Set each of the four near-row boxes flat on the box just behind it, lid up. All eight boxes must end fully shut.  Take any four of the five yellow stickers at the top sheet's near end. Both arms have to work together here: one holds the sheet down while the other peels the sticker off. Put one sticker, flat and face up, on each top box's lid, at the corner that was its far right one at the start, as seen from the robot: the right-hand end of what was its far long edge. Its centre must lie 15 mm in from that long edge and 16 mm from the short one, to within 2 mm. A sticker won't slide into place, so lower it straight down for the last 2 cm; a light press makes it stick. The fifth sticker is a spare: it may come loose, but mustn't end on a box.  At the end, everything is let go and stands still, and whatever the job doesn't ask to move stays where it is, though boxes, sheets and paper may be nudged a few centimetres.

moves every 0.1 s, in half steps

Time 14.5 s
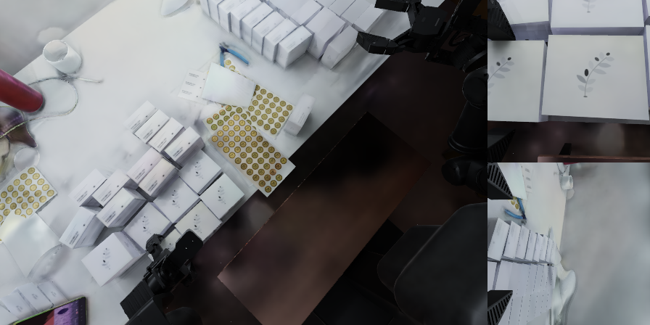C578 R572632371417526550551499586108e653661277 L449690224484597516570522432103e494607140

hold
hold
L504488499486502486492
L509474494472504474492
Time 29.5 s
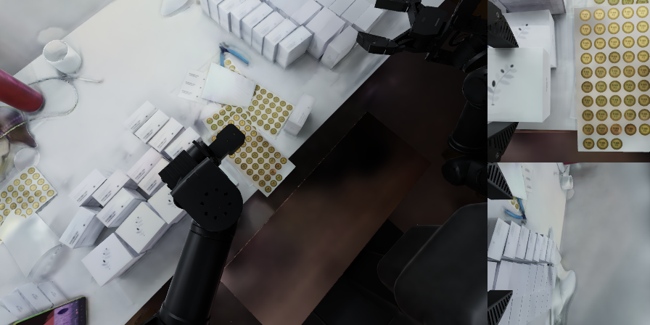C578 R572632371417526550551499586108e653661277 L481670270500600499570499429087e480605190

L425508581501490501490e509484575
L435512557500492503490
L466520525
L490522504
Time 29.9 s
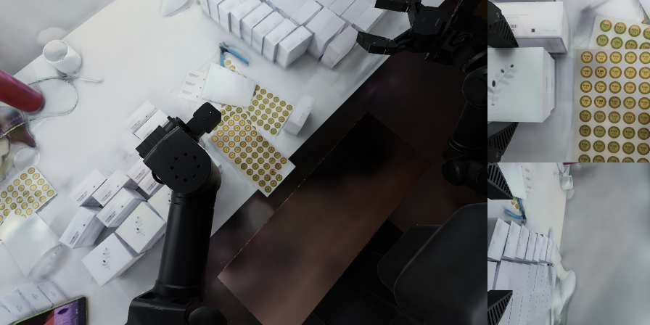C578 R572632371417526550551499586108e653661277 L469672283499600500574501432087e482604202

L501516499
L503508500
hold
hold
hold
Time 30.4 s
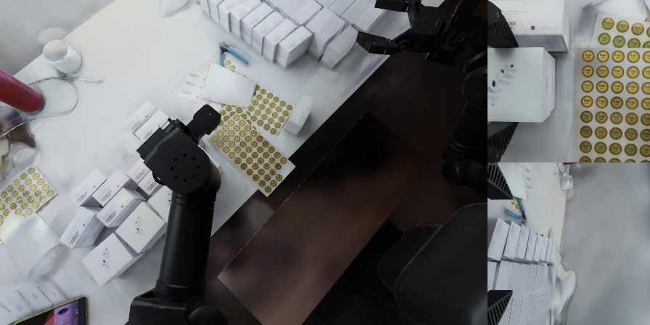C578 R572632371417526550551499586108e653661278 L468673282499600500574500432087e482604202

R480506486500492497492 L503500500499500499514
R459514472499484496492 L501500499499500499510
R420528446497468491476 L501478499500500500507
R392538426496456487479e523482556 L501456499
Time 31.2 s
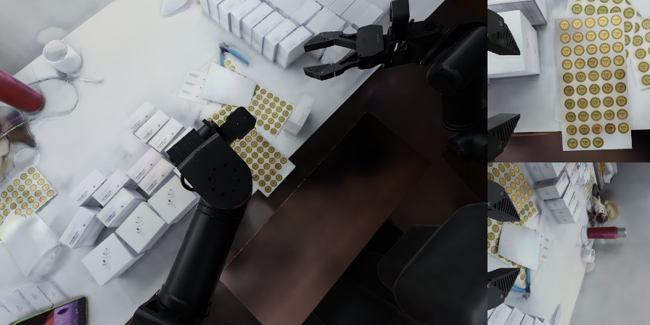C578 R539644348408540507507498600062e654655295 L485665278500600500567500426075e480599198

R378536417497450486467 L634486460500524500466
R381538420497452486477 L634486460500524500476
R387540423497456489470 L614516465500520500471
R392546429497460489480 L600546471500518500481e508514526
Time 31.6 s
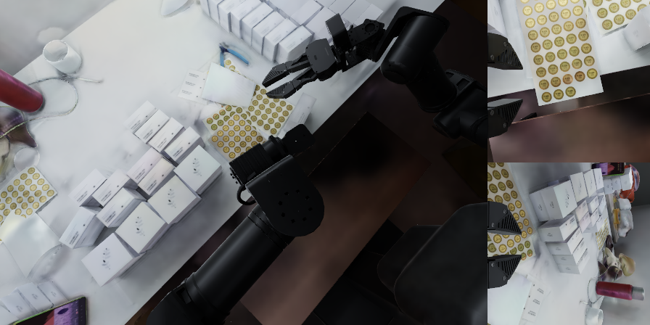C578 R515652331416547475473502596027e640648310 L511663271500600501555501416039e481599199

R405558439499468490481 L557582478497510500488e508536514
R416564445499474493489 L520598489497504500495
R432574452499480493492 L504590490
R441576459500486494500 L504568493
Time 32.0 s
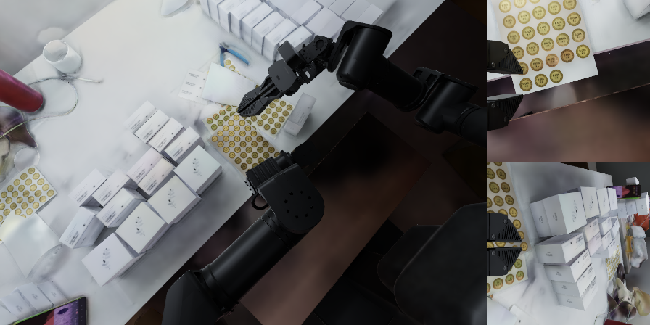C578 R498665320425552459455505589006e625644313 L518681268500600500551500414027e482608200

R453578465499492496494 L501534499
R462578470497494497500 L501514496
R472568480
R478556485
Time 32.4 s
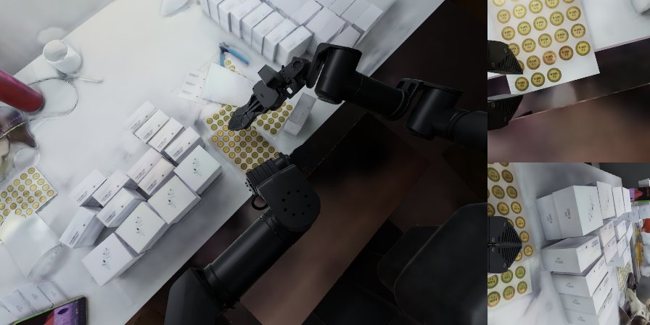C578 R489682313428552455451506587000e618646309 L519685268500600500551500414027e483610200

R487530493
R494510497
hold
hold
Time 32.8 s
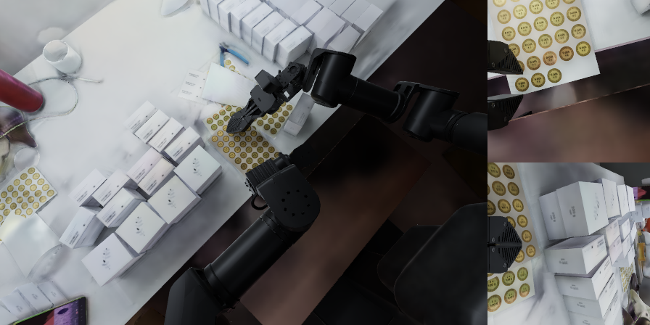C578 R488684313428553455451507587000e616646307 L518685268500600500551500414027e483610200

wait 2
R500504500
R500514500
R500514500
R501510499
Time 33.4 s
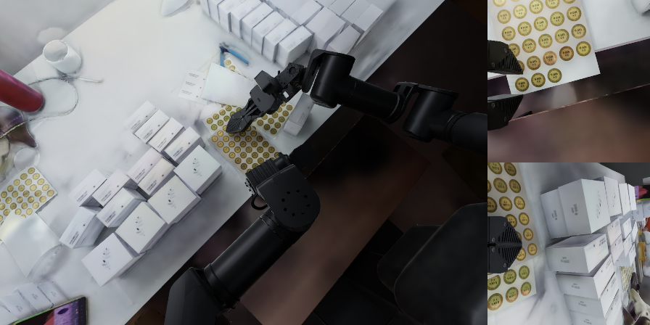C578 R488685313428552455451506587000e616646307 L518685268500600500551500414027e483610200

R503508497
R503510497
R501512499
R501510499
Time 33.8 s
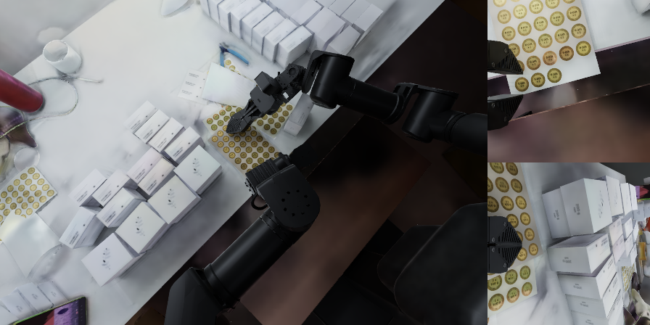C578 R488687313428552455451506587000e616646307 L518685268500600500551500414027e483610200

R501508499
R501508499
R501510499
R503510497
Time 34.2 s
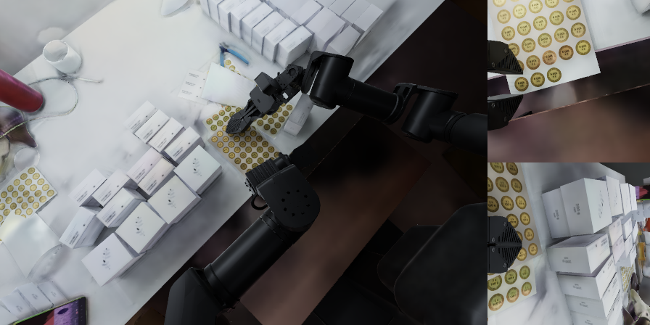C578 R488687313427552455450506587000e616646307 L518685268500600500551500414027e483610200

R504510499e507498507
R504512499e507498507
R506512500
R506512500
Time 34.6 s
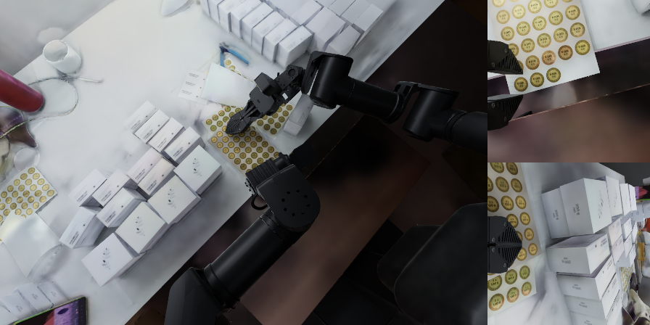C578 R488687313427552455450506587000e616646308 L518685268500600500551500414027e483610200

R506512500
R506512500
R506512500 L500514500
R506512500 L501530501503498497500
R506512500 L501530499
R506512500 L500520497
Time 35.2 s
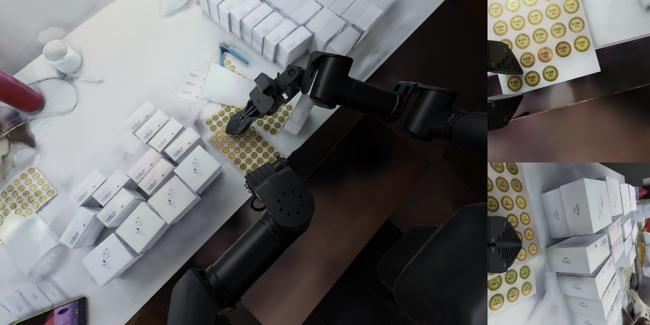C578 R488687313427552455450506587000e616646308 L519690268501600501552500414027e484613199

R506512500 L499508501500500500494
R506512500 L499502501500500500494
R506512500 L497502500500500500495
R506514500
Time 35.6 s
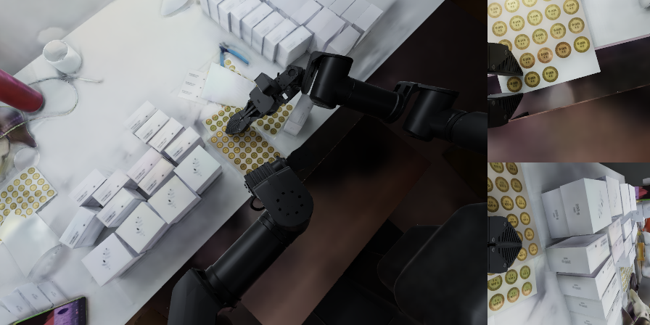C578 R488687313427552455450505587000e616646308 L519690268501600501552500414023e484614198

R506512500
R506510500
R506510500 L499502499500500500493
R506510500 L499502499500500500493
R506510500 L499502499500498500494
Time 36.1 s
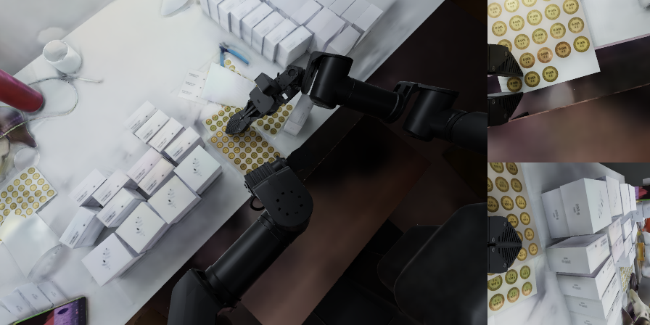C578 R488687313427551455450506587000e616646308 L519690268502600501551500414021e484614198

R506510500 L499502499500498500495
R506510500 L499502499500500500495
R506508500 L499502499501500501495
R506508500 L499502499501500501505
R504508499
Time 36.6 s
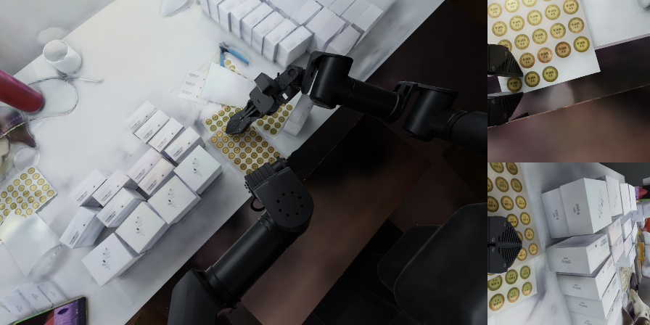C578 R488687313427552455450506587000e616646308 L519690268501600501551500414020e484614198

R504508499
R506508500
R506508500
R504508499
R504508499
R506508500
R506508500 L499496499
R504508499 L499490499
R504508499 L499472499
R504508499 L499454499
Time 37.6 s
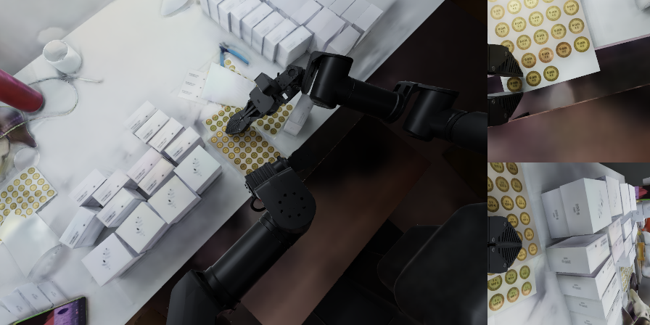C578 R488687313427552455450506587000e616646308 L519688268501600501551500414020e483613198

R506508500 L499414501
R506508500 L499382504
R506508500 L474372519503496503500
R506508500 L454380528501492501500
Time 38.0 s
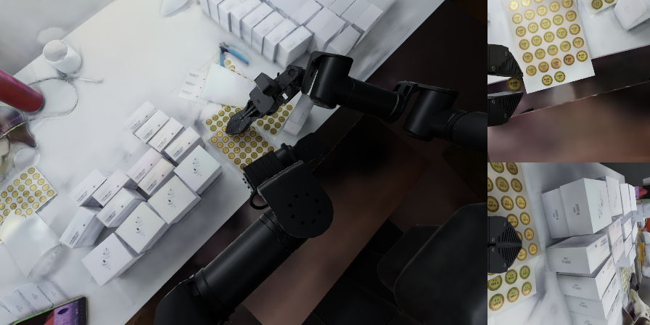C578 R488687313427552455450506587000e616646308 L518668268502600500552499415020e481601200

R504508501 L411426549503484503500
R503508500 L379470564503478503500
R504508501 L365496564499474501500
R506508500 L366500563499474501500e507480530
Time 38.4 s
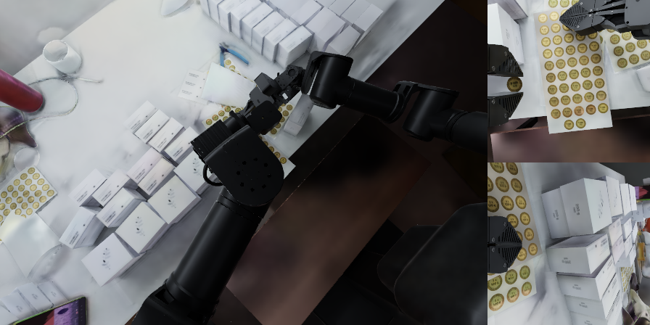C578 R488687313427552455450506587000e616646308 L494659281501600500564500423020e481594202

R506508500 L370504561499476501500e511482540
R504508499 L370502561500478503500
R504508499 L404506545500486500500
R506508500 L433508529500492500500
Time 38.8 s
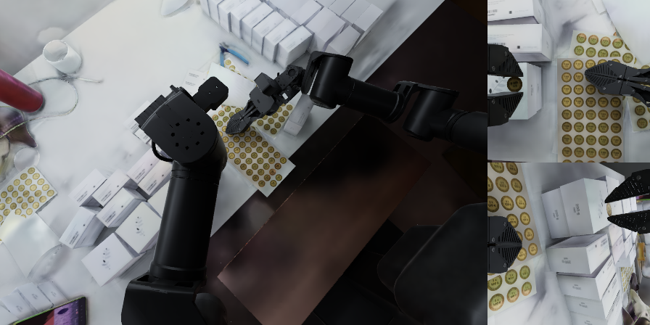C578 R488687313427552455450506587000e616646308 L472660292500600500572500431020e484593211

R506508500 L469508514
R503508500 L491502503
R503508500
R503508500
R503508500
R503508500
R503508500
R503506500
R503506500 L494502500
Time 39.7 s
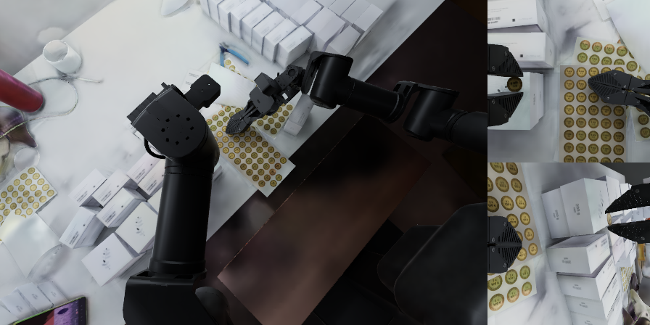C578 R488687313427552455450506587000e616646308 L469661292500600500573500432020e485593212

R503506500 L490506498
R503506500 L493514498
R503506500 L499522499
R503504500 L499524499
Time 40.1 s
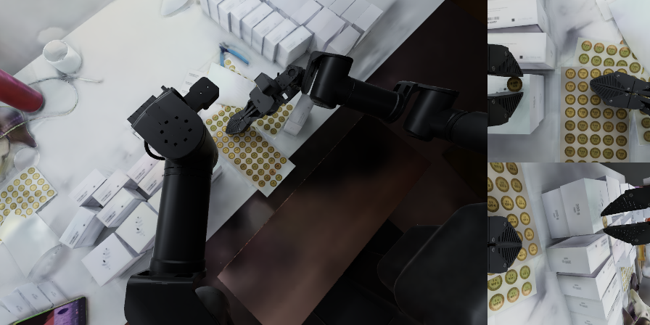C578 R488687313427552455450506587000e616646308 L468663292500600500573500432020e485594212

R503504500 L499522499
R503504500 L500516500
R503504500 L500512500
R503504500 L500510500e500492500
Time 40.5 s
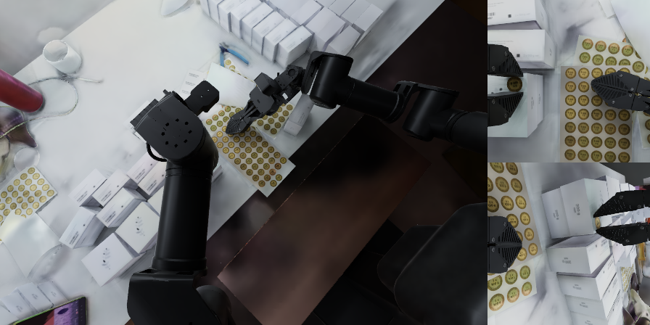C578 R488687313427552455450506587000e616646308 L468667292500600500573500432020e485596213

R503504500 L500508500e500492500
R503504500
R503504500
R503504500
R503504500
R503504500
R503504500
R503504500
R503502500
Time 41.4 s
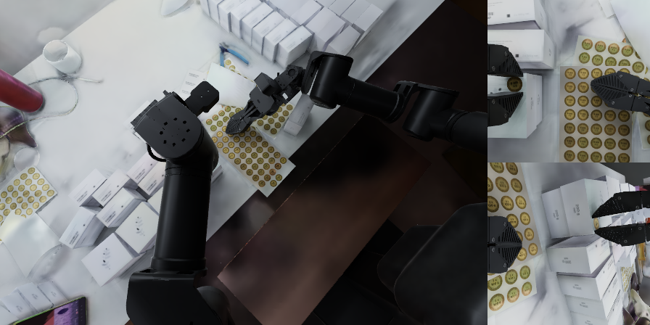C578 R488687313427552455451506587000e616646308 L468667293500600500573500432020e485595213

R503502500 L501502499500500500514
R503504500 L501502499500500500507
R503504500
R503504500
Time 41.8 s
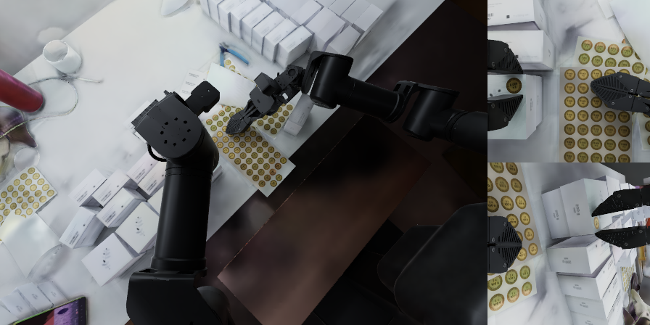C578 R488687313427552455451506587000e616646308 L468667293499600500573501431027e485594212

R503504500
R503504500
R503504500 L501480499
R503504500 L501460499
R503504500 L538450488501506501500
R503504500 L581454475503512503500
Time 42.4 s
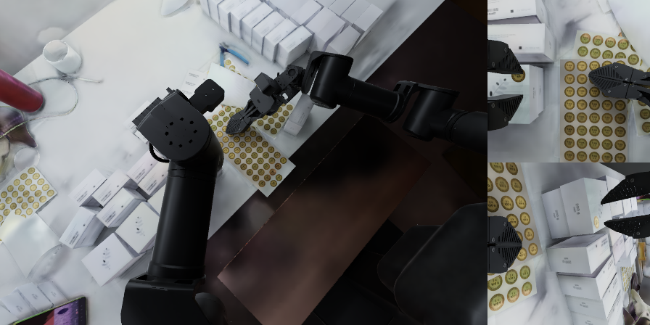C578 R488687313427552455451506587000e616646308 L474662289500600499572499430027e484592210

R503504500 L615472464503518500500
R503504500 L625484460503520500500
R503504500 L628490460501522501500
R503504500 L628490460503522503500
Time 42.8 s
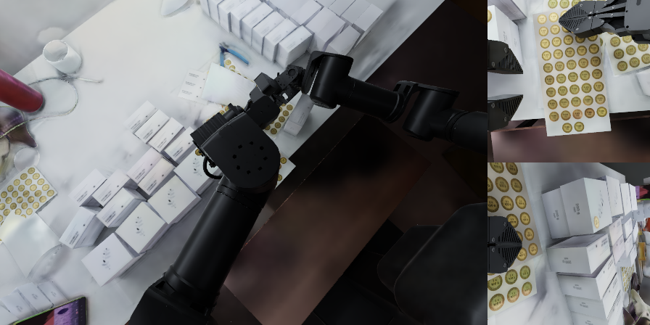C578 R488687313427552455451506587000e616646308 L500660280500600498562498422027e482591205

R503504500 L624496461504520501500
R503504500 L622502462503520500500
R503504500 L592540472503514500500
R503504500 L563572484503510500500
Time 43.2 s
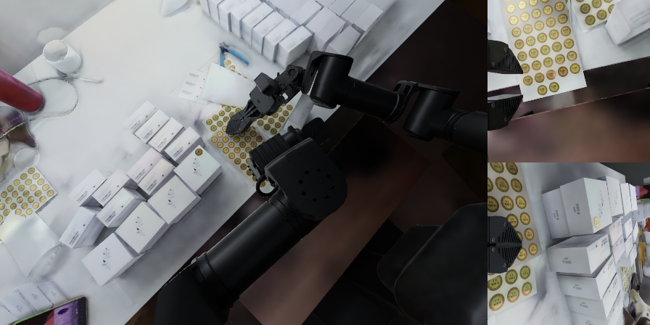C578 R488687313427552455451506587000e616646308 L519663273500600500554500416027e483594207

R503504500 L530592491
R503504500 L510596499
R503504500 L501578501
R503504500 L500558500
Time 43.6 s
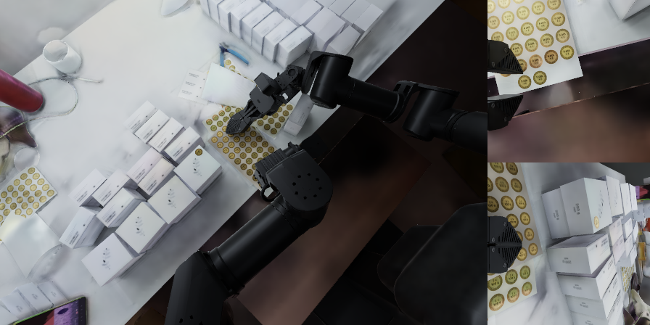C578 R488687313427552455451506587000e616646308 L523683271500600499552499415027e484607207

R503504500 L497526506
R503504500 L497506506
R503504500 L497496508
R503504500 L497496508
R503504500 L497496508
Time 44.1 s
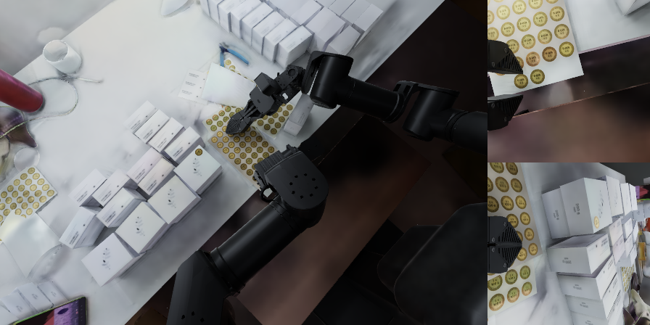C578 R488687313427552455451506587000e616646308 L523685271500600499552499415027e485609207

R503504500 L497496508
R503504500 L498496507
R503504500 L499498504
R503504500
R503504500
R503504500
L500514503
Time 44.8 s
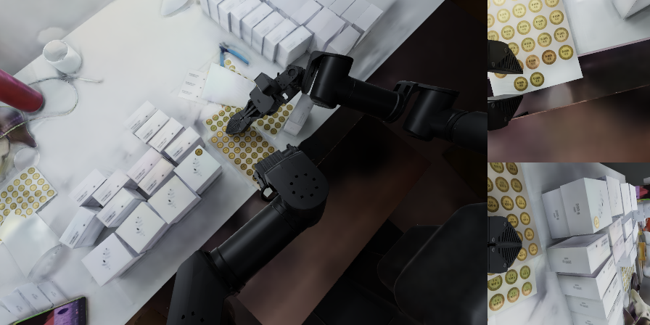C578 R488687313427552455451506587000e616646308 L523685272500600500552500415027e485608207

L500528503503500497500
L503528497
R503502500 L501520496
L500510500500500500493
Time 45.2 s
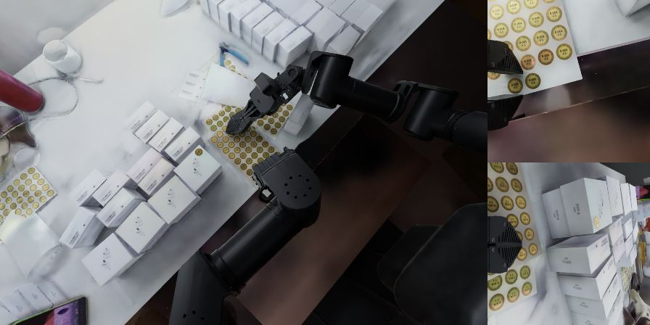C578 R488687313427552455451506587000e616646308 L523689273501600501552501415027e485612206

L501504499500500500493
R501504499 L500502500500500500495
R501504499
R501504499
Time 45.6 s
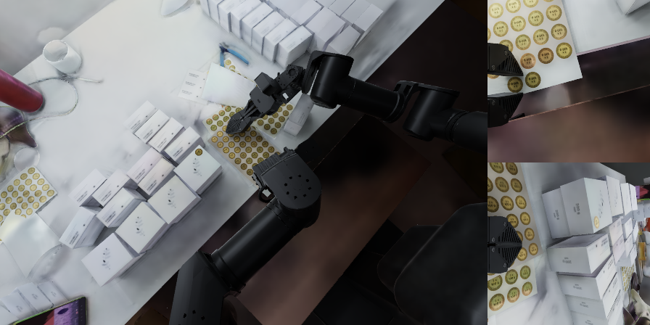C578 R488687313427552455451506587000e616645308 L523690273501600501552500415022e485612206

R501504499
R501504499
R501506499 L499502499499500501493
R501506499 L499502499499500501493
R501504499 L499502499500500500494
R501504499 L497502500500500500495
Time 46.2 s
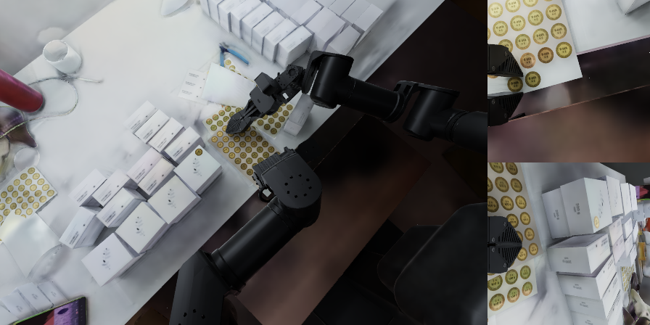C578 R488687313427552455451506587000e616645308 L523690272501600501552500414020e485612206

R501504499 L499502501500500500495
R501504499 L499502501500500500505
R501504499 L497500500
R501504499
R501504499
R501504499
R501504499
R501504499
R501504499
R501504499
R501504499 L499496501
R501504499 L499490501
R501504499 L499470499
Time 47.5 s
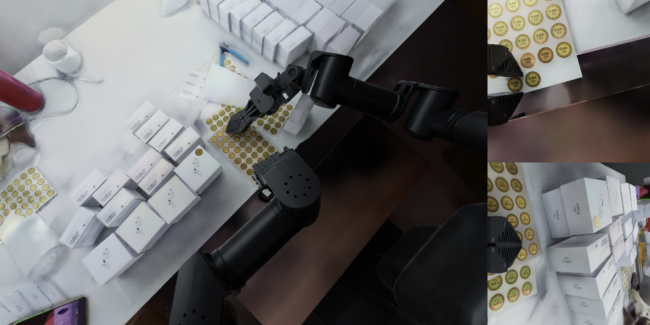C578 R488687313427552455451506587000e616645308 L523689272501600501552500414020e485610206

R501504499 L500452500
R501504499 L499414501
R501504499 L500384500
R501506499 L473376504503498503500
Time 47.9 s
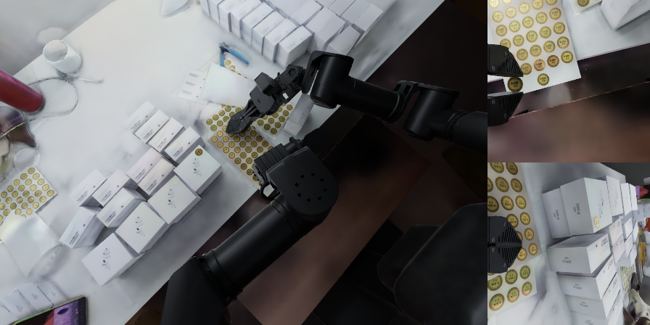C578 R488687313427552455451506587000e616645308 L522671272501600500552499415020e483601206

R501506499 L450382503501496501500
R501504499 L405428500501490501500
R501504499 L367472501501486501500
R501504499 L353500492497482500500
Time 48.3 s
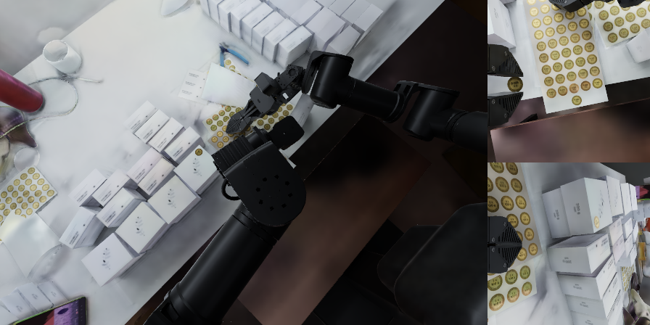C578 R488687313427552455451506587000e616646308 L505659273501600501556501417020e480591198

R501504499 L353502495499482501500
R501504499 L354502493499482501500
R501504499 L356504492497484500500
R501504499 L359506492497484500500
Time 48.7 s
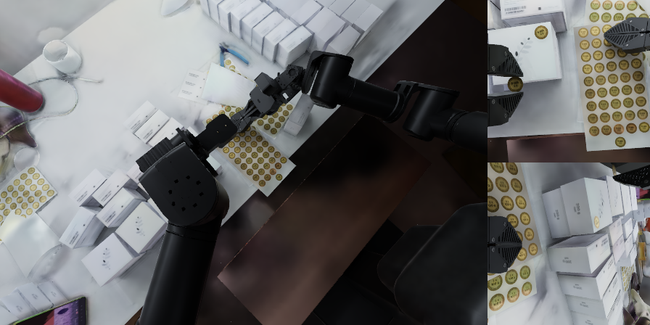C578 R488687313427552455451506587000e616646308 L476660272500600501565500424020e479591191

R501504499 L362506492500484500500
L400508494500490500500
L434514495
L472510500
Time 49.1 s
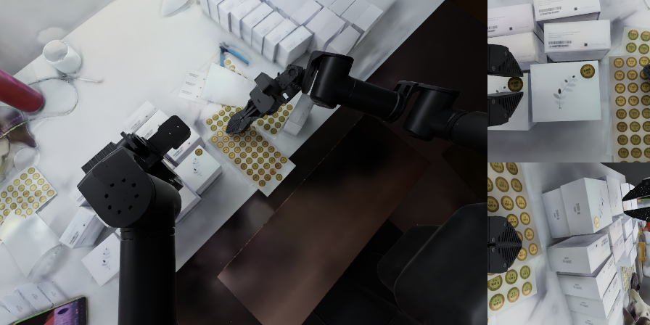C578 R488687313427552455451506587000e616646308 L453661271499600501570501428020e479591192

R501502499 L492506497
L503502500
L504502499
L504500499
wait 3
L497504497
L494506494
R501500499 L494514494
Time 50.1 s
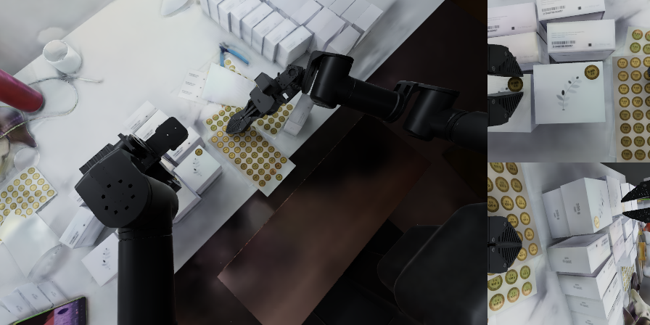C578 R488687313427552455451506587000e616645308 L452662271500600500570501428020e479592192

L497522497
L499524499
L499522499
L500516500
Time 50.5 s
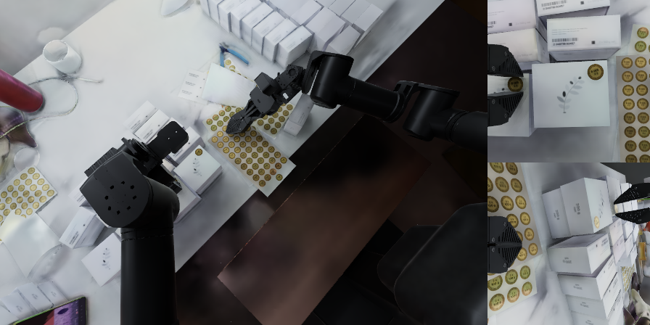C578 R488687313427552455451506587000e616645308 L452667271499600500570501429020e479594192

L500512500
L500508500
L500508500
L500506500
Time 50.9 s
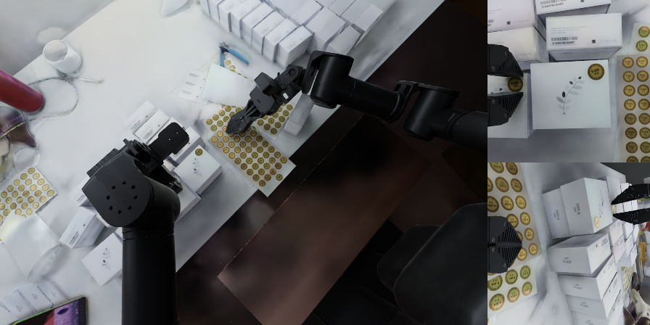C578 R488687313428552455451506587000e616645308 L452668271499600500570501429020e479594192

L500504500
L501504499
L501504499
L501504499
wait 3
L501504499499500499514
R501502499 L501504499499500499507
L501504499
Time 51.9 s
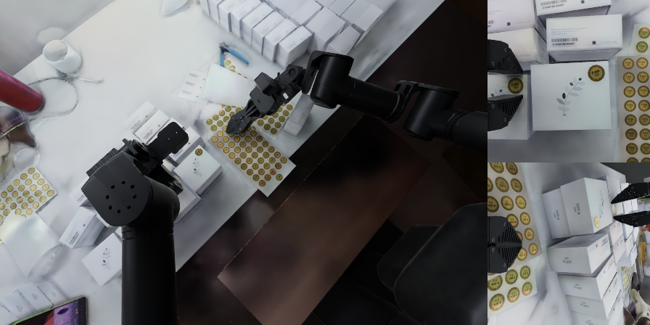C578 R488687313428552455451506587000e616645308 L451668271499600500570501429028e479594193

L503504497
L503504497
L503502497
L504480499
L504460499
L547452508501504501500
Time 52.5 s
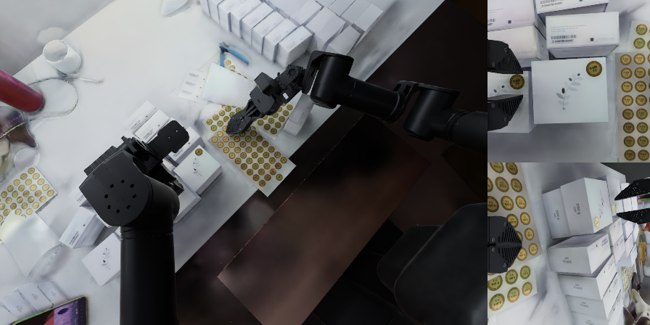C578 R488687313428552455451506587000e616646308 L454664270500600499570499429027e479593192

L590456513503508503500
L627472516501514501500
L636484516503514500500
L640490515501514499500
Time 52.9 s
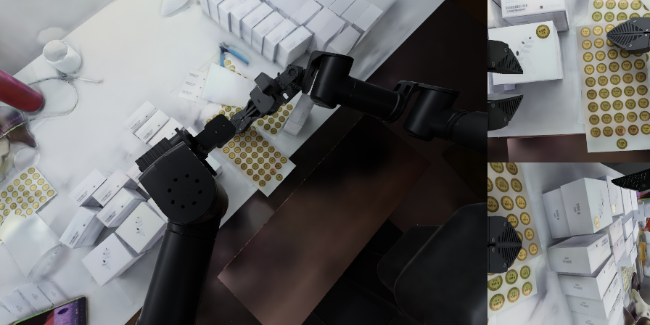C578 R488687313428552455451506587000e616646308 L479660272500600499565499424027e479591192

L640492515500514500500
R501500499 L640494515501514501500
L640494515501514501500
L637496515503514500500
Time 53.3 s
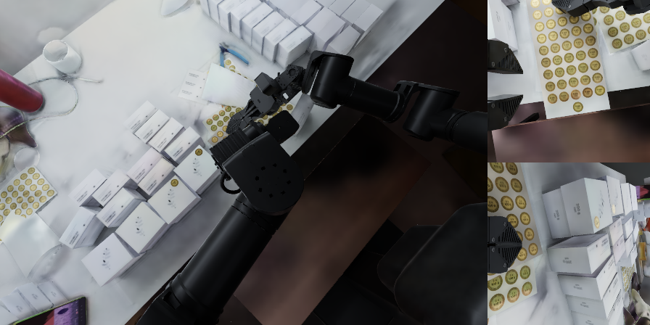C578 R488687313428552455451506587000e616646308 L507660275500600499558500419027e481592202

L636500514501514499500
L607534510500512500500
L578568508501508501500
R500502500 L540592501
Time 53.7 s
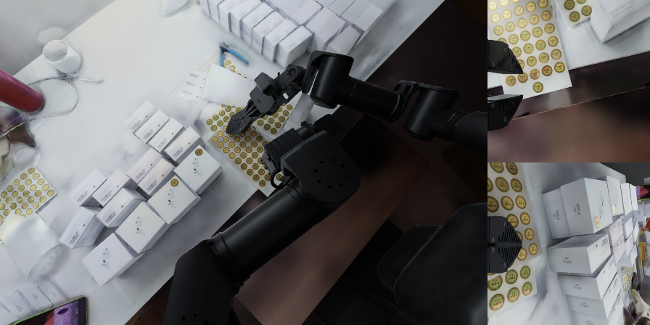C578 R488687313428552455451506587000e616646308 L526667277499600500553501415027e485597214

L514598497
L500580497
L500560497
L497528503
